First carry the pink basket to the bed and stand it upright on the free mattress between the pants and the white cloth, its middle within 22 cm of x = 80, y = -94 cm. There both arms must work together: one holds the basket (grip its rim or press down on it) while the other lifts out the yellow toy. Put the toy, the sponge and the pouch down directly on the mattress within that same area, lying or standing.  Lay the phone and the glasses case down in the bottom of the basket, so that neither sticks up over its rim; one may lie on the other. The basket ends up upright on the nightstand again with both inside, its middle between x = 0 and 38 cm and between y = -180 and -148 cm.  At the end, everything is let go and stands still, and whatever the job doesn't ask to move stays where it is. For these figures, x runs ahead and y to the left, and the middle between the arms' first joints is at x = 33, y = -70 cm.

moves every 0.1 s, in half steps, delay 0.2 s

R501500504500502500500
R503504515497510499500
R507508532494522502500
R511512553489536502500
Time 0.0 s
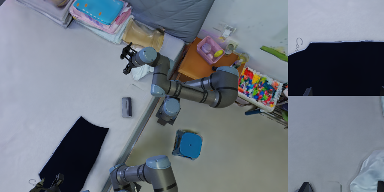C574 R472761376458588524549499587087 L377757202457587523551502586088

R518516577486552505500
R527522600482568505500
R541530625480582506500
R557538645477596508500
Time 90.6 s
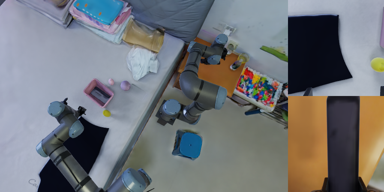C574 R624829418500600500494500400039 L396786291503600498558500581087

R302504610500434500490
R269504605500426500490
R310502583500440500490
R267504580500428500490
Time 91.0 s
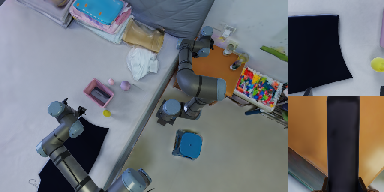C574 R601830433500600500522500402039 L396786291503600498558500581087

R227504571500420500490
R275504553500434500490
R231504542500422500490
R299504525500442500490
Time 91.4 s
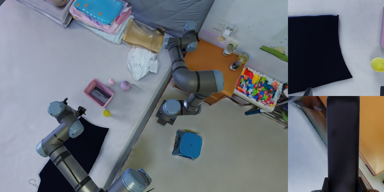C574 R574830443500600500550500413039 L396786291503600498558500581087

R250504509500430500490
R204506488500416500490
R252504484500430500490
R213504458500418500490
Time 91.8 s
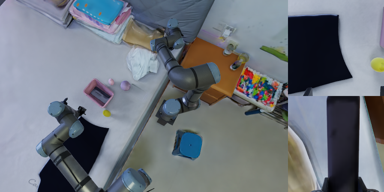C574 R545831447500600500572500431039 L396786291503600498558500581087

R287504460500440500490
R247504432500426500490
R213506397500416500490
R264504408500430500490
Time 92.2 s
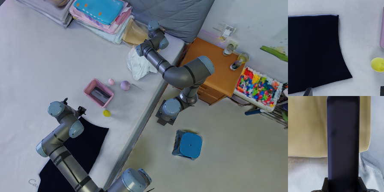C574 R513831443500600500590500457039 L396786291503600498558500581087

R238506373500420500490
R311504399500440500490
R284506363500430500490
R267506327500420500490
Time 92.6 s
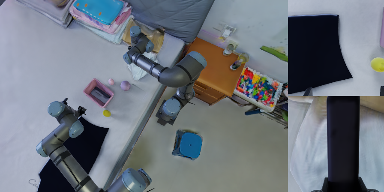C574 R482832432500600500599500487039 L396786291503600498558500581087

R312504354500434500490
R301506321500426500490
R303506295500422500490
R347504331500438500490
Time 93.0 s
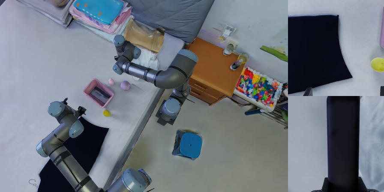C574 R457832415501600500599500517039 L396786291503600498558500581087

R348506308500434500490
R358506294500432500490
R363506276500430500490
R396504322500444500490
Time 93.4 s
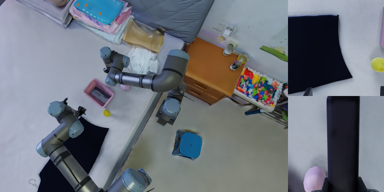C574 R436833392501600500590499544039 L396786291503600498558500581087

R409504323500446500490
R426504333500450500490
R436504341500454500490
R447504362500460500490
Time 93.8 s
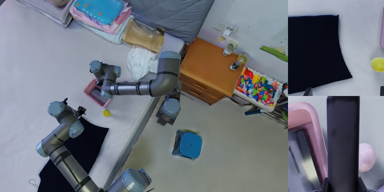C574 R422833369501600500576499565039 L396786291503600498558500581087

R462502393500470500490
R475502430500480500490
R485502460500488500490
R493502478
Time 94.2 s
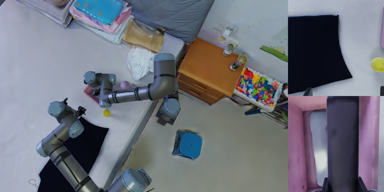C574 R416834352501600500563499577039 L396786291503600498558500581087

R496502491
R497502495
R499502498
hold
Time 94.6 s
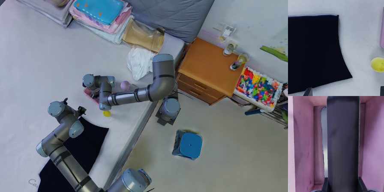C574 R414834348501600500560499580039 L396786291503600498558500581087

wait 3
R500512500
R500522500
R500534500
R501542502
R503548501
R503550501
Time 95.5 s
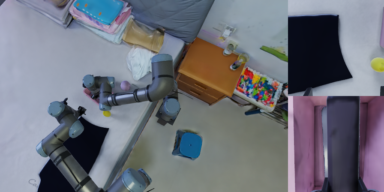C574 R414836348500600500560500580039 L396786291503600498558500581087

R503550501
R503540501
R503540501
R503542501
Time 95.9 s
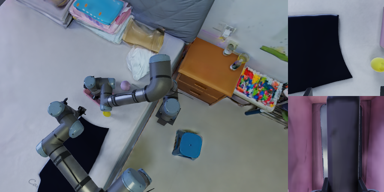C574 R414841348500600500560500580039 L396786291503600498558500581087

R503544501
R501548502
R501550502
R501550502
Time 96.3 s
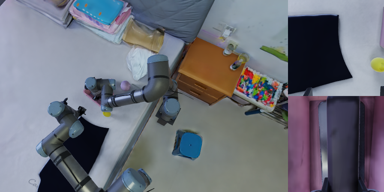C574 R414846348500600500560500580039 L396786291503600498558500581087

R503550501
R503540501
R503530501
R503522501
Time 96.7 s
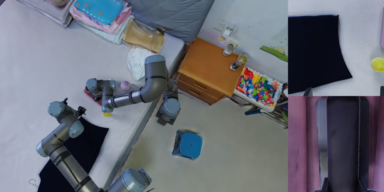C574 R414852348500600500560500580039 L396786291503600498558500581087

R503514501500502500514
R503508501500502500512
R503506501500502500512
R503502501500500500512
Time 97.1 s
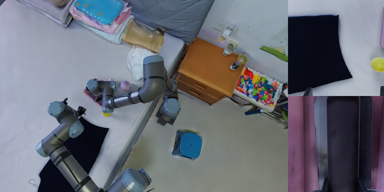C574 R414855348500600500560500580039 L396786291503600498558500581087

R503502501500500500512
hold
hold
hold
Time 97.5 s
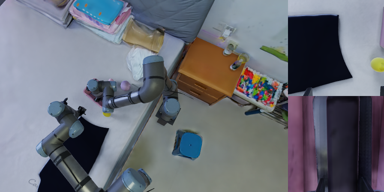C574 R414856348500600500560500580050 L396786291503600498558500581087

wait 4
R498472501
R498448501
R498402501
R499364503
R509348530495502503500
R516340556493504507500
R525346587488506511500
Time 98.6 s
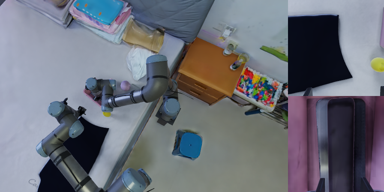C574 R414846349501600500560500580050 L396786291503600498558500581087

R531352607486508512500
R527388586490506510500
R519424560492504506500
R511456534495502503500
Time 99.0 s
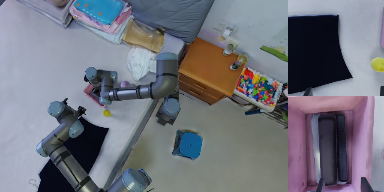C574 R417828358497600496562505578050 L396786291503600498558500581087

R504478517
R502488506
R499494503
hold
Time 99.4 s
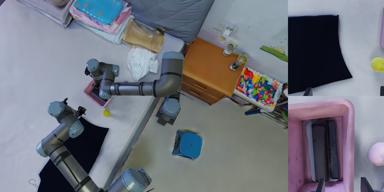C574 R419821363495600494563508577050 L396786291503600498558500581087

hold
hold
hold
hold
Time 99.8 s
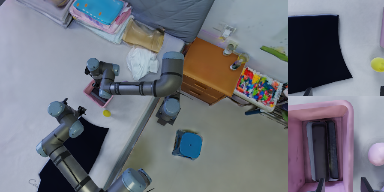C574 R419820364495600493563509577050 L396786291503600498558500581087

R505512504500500500489
R508522509500500500489
R512532514500500500489
R517540518
R518544519500500500493
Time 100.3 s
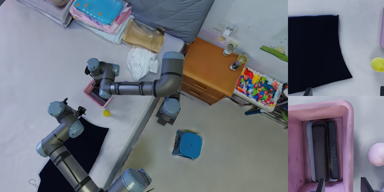C574 R419821364495600493563509577048 L396786291503600498558500581087

R518544519
R513546515
R508548509
R505550504
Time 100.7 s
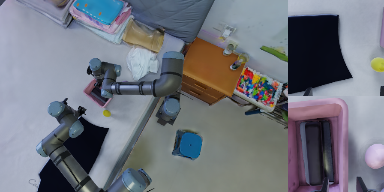C574 R421825366494600493563509577039 L396786291503600498558500581087

R504552502
R503552501
R503550501
R500550500
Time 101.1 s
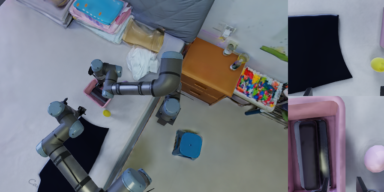C574 R421831367494600493563509577039 L396786291503600498558500581087

R499550498
R499552498
R501552497
R499554496
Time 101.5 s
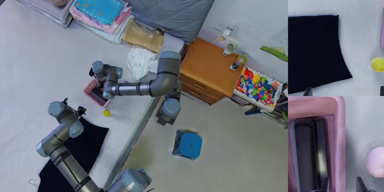C574 R421836367494600493563509577039 L396786291503600498558500581087

R499550496
R499542496
R501532497
R501522497499500498461
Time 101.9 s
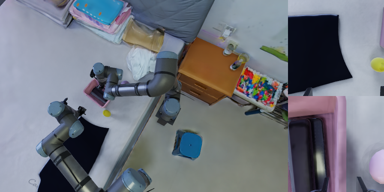C574 R421842366494600493563509577039 L396786291503600498558500581087

R502514499499500498461
R502510499499500498461
R502506499
R502504499500500500469
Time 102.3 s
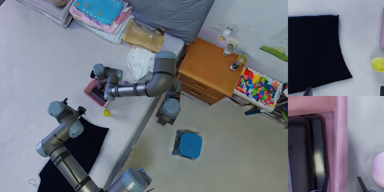C574 R421845366494600493563509577035 L396786291503600498558500581087

R501504502500500500485
R501504502502500499488
R503504501502500499488
R503504501502500499488
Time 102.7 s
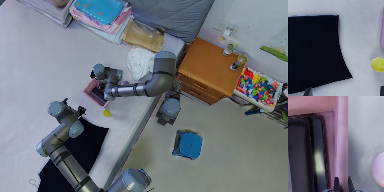C574 R421845366494600493563509577012 L396786291503600498558500581087

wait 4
R503478501498500501490
R503456501497500502490
R526424506495506503490
R547394512494514506490
R576380519496522505490
R599378525498528504490
R616380528498532501490
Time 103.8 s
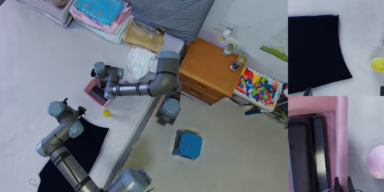C574 R423838367493599492564511576012 L396786291503600498558500581087

R624382530498534501490
R628384532500536500490
R631384532500536500490
R631384532500538500490
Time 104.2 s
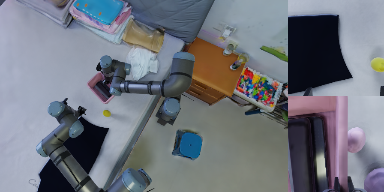C574 R436824370492599492573512567012 L396786291503600498558500581087

R632384534501538502490
R633384533501538502490
R633386533501536502490
R632386531500536500490
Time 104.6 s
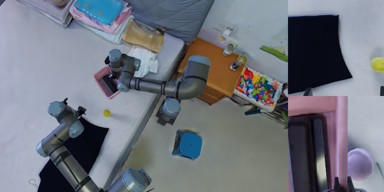C574 R452810374490599493583512555012 L396786291503600498558500581087

R631384532500536500490
R599410525500528500490
R569438516501520502490
R540464509501512502490
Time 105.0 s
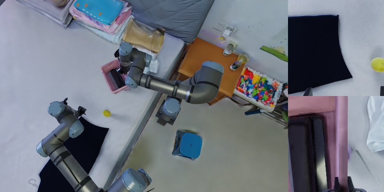C574 R467797378490599495590512542012 L396786291503600498558500581087

R519480504501506502490
R509488503
R504492502
R501494502
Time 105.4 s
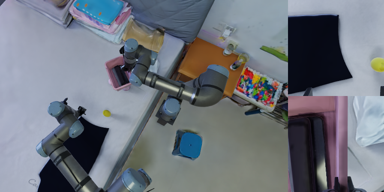C574 R474791379489599495593512536012 L396786291503600498558500581087

hold
hold
hold
R502502506500502500490
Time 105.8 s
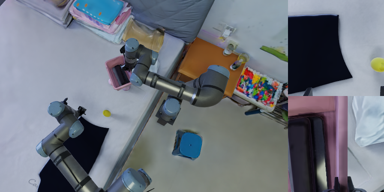C574 R474790380489599496593512535012 L396786291503600498558500581087

R513508523500512500490
R531514549499528498490
R553522582499546498490
R583532613498566497490
R614540640498586497490
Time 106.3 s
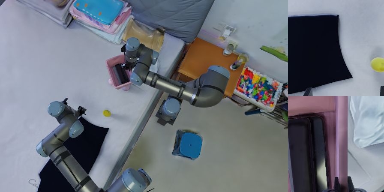C574 R476791382488599496594512531012 L396786291503600498558500581087

R649546660498602497490
R686554671498618497490
R655544632499594498490
R683548632499602498490
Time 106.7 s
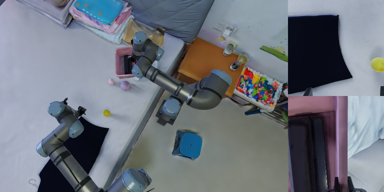C574 R488795398489599500599511498012 L396786291503600498558500581087

R713552626499612498490
R677542598499590498490
R715548593498604497490
R748554581498614497490
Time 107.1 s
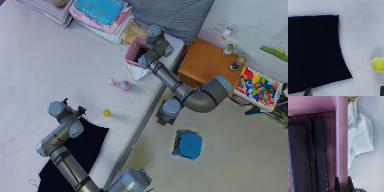C574 R510800415490599504589511456012 L396786291503600498558500581087

R705544560499592498490
R738550549499606498490
R762554530499614498490
R713544518499592498490
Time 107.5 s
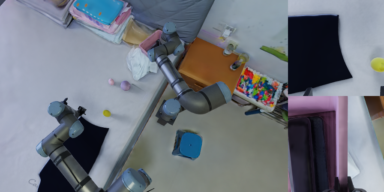C574 R536805426494600507562510422012 L396786291503600498558500581087

R736548499499600498490
R749550479500604500490
R697542478500582500490
R709544460500588500490
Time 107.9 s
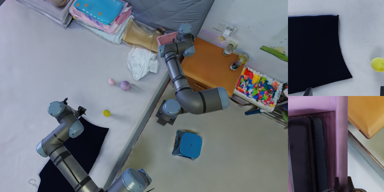C574 R564810429498600509524509403012 L396786291503600498558500581087

R707544445500588500490
R708544432500588500490
R694542427500584500490
R662536429500572500490
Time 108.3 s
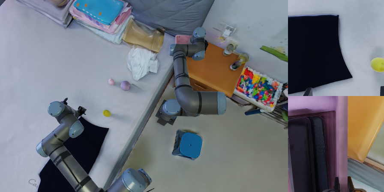C574 R590815425501600510487510401012 L396786291503600498558500581087

R619528444500554500490
R577520460500534500490
R544514475498520501490
R522510485498510501490
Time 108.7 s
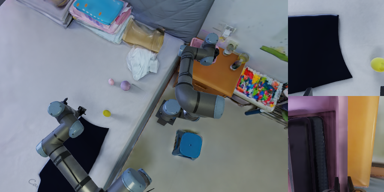C574 R611819417504600509457510410012 L396786291503600498558500581087

R510506493
R505504497
R501504497
hold
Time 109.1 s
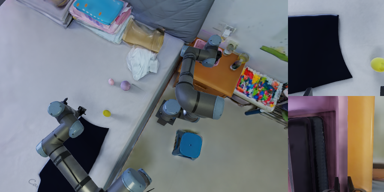C574 R615820415504600508452510413012 L396786291503600498558500581087

R498514501
R498526501
R498536501
R500544500
R500548500
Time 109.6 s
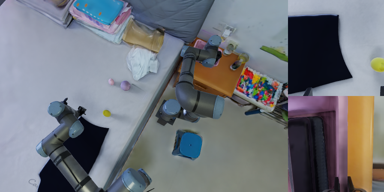C574 R615822415504600508451509413012 L396786291503600498558500581087

R499548498
R499540498
R499540498
R498540501
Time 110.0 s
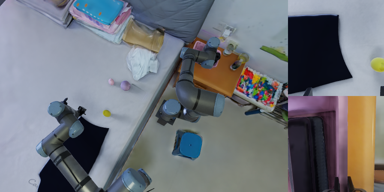C574 R615827415504600508451509413012 L396786291503600498558500581087

R498544501
R498546501
R498548501
R499550498
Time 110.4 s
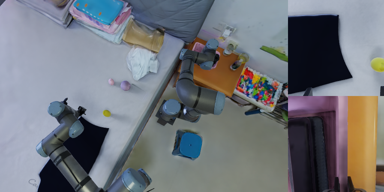C574 R615832415504600508451509413012 L396786291503600498558500581087

R499540498
R499540498
R500542500
R498544501
